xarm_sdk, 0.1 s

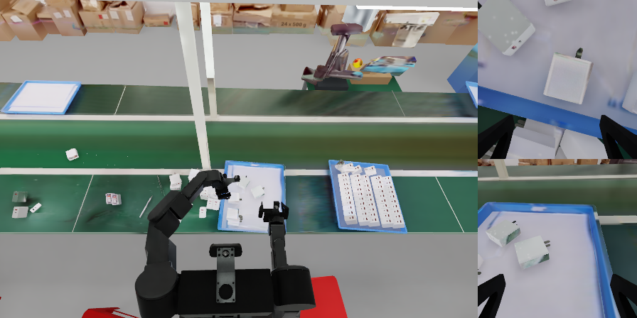R 447 -223 116, 94 0 -33, 0 -100 -2, 99. L 536 9 96, 8 -32 -94, -98 -19 -2, 81. Camera -116 -16 1338, 57 -3 -82, -2 -100 2
right.set_servo_cartesian([447.3, -222.9, 115.9, -176.4, -70.8, -3.6])
right.set_gripper_position(840)
left.set_servo_cartesian([535.5, 9.3, 96.2, -178.9, -19.4, -79.6])
left.set_gripper_position(692)

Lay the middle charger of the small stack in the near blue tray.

right.set_servo_cartesian([448.2, -220.9, 116.8, -176.3, -70.8, -3.6])
left.set_servo_cartesian([545.3, 41.3, 126.7, -177.7, -20.5, -71.5])
left.set_gripper_position(703)
